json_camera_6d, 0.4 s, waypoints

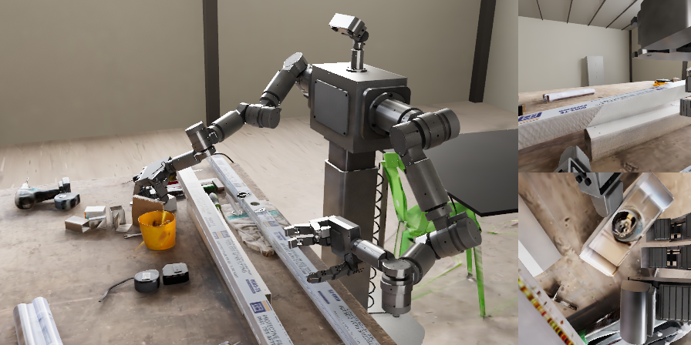R -358 104 2117, 25 91 34, 67 10 -74, 35, tips -59 -68 135, -68 -114 135, -42 -125 130, -6 -90 64. L 115 216 1540, -88 45 -18, -44 -58 68, 129, tips -62 47 147, -95 192 126, -74 219 119, -11 105 32. Camera 861, 0 -94 -34
{"right": {"position": [-0.358, 0.104, 2.117], "rotation": [0.703, -0.413, 0.579, 0.666, 0.098, -0.740], "gripper": 0.035, "thumb": [-0.059, -0.068, 0.135], "index": [-0.068, -0.114, 0.135], "middle": [-0.042, -0.125, 0.130], "ring": [-0.006, -0.090, 0.064]}, "left": {"position": [0.115, 0.216, 1.540], "rotation": [-0.199, -0.676, -0.710, -0.441, -0.585, 0.681], "gripper": 0.129, "thumb": [-0.062, 0.047, 0.147], "index": [-0.095, 0.192, 0.126], "middle": [-0.074, 0.219, 0.119], "ring": [-0.011, 0.105, 0.032]}}

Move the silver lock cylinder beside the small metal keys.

{"right": {"position": [-0.367, 0.103, 2.118], "rotation": [0.686, -0.419, 0.595, 0.683, 0.090, -0.725], "gripper": 0.034, "thumb": [-0.059, -0.069, 0.135], "index": [-0.069, -0.114, 0.135], "middle": [-0.042, -0.125, 0.130], "ring": [-0.006, -0.090, 0.064]}, "left": {"position": [0.115, 0.216, 1.540], "rotation": [-0.200, -0.676, -0.709, -0.439, -0.585, 0.682], "gripper": 0.129, "thumb": [-0.062, 0.047, 0.147], "index": [-0.095, 0.192, 0.126], "middle": [-0.074, 0.219, 0.119], "ring": [-0.011, 0.105, 0.032]}}
